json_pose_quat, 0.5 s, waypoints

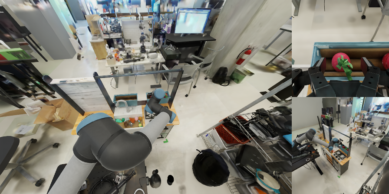R 829 -434 224, 65 -1 -76, 0 -100 1, 62. Camera 247 -302 904, 63 -5 -78, -8 -100 0
{"arm": {"position": [0.829, -0.434, 0.224], "rotation": [0.004, 0.938, 0.002, 0.346], "gripper": 0.062}}

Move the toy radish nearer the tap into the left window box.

{"arm": {"position": [0.844, -0.431, 0.199], "rotation": [-0.001, 0.940, 0.000, 0.341], "gripper": 0.011}}
